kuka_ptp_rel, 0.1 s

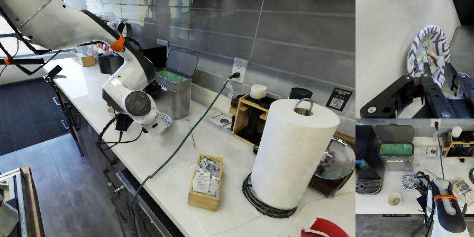R joints -6 13 1 -131 85 138 -33, 595 60 88, 44 63 -64, 50 42 76, 26. Camera 260 -571 539, 52 67 -53, 80 -61 1

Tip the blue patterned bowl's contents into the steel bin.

PTP_REL {A1 0.06, A2 0.90, A3 0.04, A4 0.17, A5 0.96, A6 0.30, A7 -0.93}
GRIP(25.6)
